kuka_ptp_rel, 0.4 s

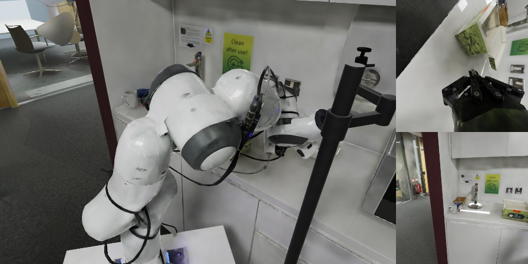R joints 33 -25 -101 -125 30 139 9, 525 296 134, -4 71 -71, 23 69 68, 0. Camera 88 -499 717, 14 84 -52, 99 -17 0

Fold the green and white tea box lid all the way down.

PTP_REL {A1 11.00, A2 -10.37, A3 -3.57, A4 5.51, A5 6.34, A6 8.64, A7 8.15}
GRIP(0.3)
